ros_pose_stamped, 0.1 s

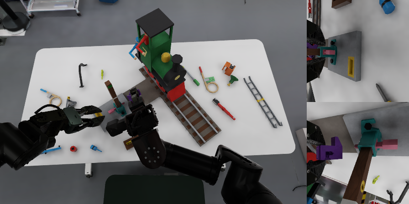R 524 69 78, 74 15 -66, 56 40 72, 28. L 433 212 83, 42 -58 -70, 81 59 -1, 26. Camera 161 -12 856, 39 1 -92, 0 -100 -1
right_pose: {position: {x: 0.5243, y: 0.0687, z: 0.0784}, orientation: {x: 0.468, y: 0.781, z: 0.281, w: 0.304}}
right_gripper: {position: 0.0278}
left_pose: {position: {x: 0.4334, y: 0.2122, z: 0.0829}, orientation: {x: 0.417, y: 0.823, z: -0.177, w: 0.343}}
left_gripper: {position: 0.0256}

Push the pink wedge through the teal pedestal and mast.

right_pose: {position: {x: 0.5244, y: 0.0685, z: 0.0783}, orientation: {x: 0.468, y: 0.781, z: 0.281, w: 0.305}}
right_gripper: {position: 0.0000}
left_pose: {position: {x: 0.4379, y: 0.2128, z: 0.0827}, orientation: {x: 0.421, y: 0.820, z: -0.176, w: 0.345}}
left_gripper: {position: 0.0261}
